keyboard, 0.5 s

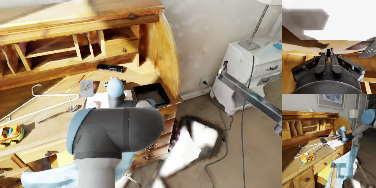R -151 710 830, -15 57 81, -98 0 -18, 12. Camera 759, 1 70 72, 100 -1 0

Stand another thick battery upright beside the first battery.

> x11
